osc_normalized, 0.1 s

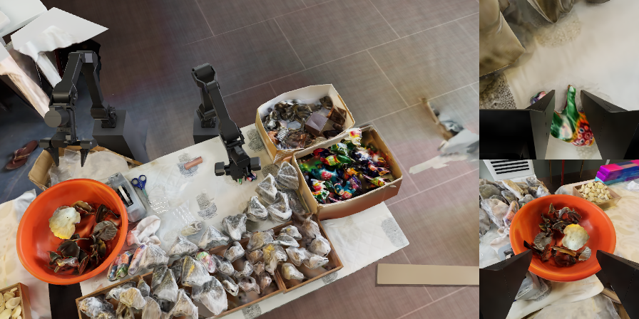R 354 -237 278, 77 -3 -64, -2 -100 1, 85. L 309 378 43, 36 17 -92, 8 -98 -16, 32. Camera 1001 381 1558, -46 0 -89, 0 100 -1

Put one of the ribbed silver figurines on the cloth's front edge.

[0.000, 0.000, 0.000, 0.000, 0.000, 0.000, -0.97, -0.006, -0.004, 0.025, 0.000, 0.000, 0.000, 0.25]
